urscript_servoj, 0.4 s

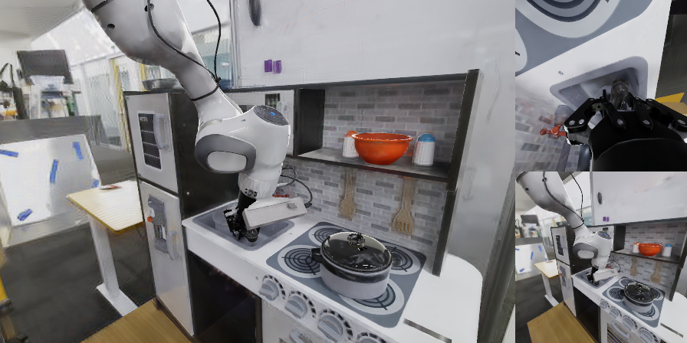R joints -18 41 8 -107 37 149 -108, 645 -69 70, 19 37 -91, -90 45 0, 47. Camera 196 -467 405, 75 60 -27, 62 -78 -2
servoj([-0.3197, 0.7238, 0.1373, -1.8698, 0.6482, 2.6019, -1.8825])
rq_move(120)

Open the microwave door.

servoj([-0.4447, 0.4652, 0.1810, -2.0426, 0.7875, 2.5397, -1.8759])
rq_move(119)
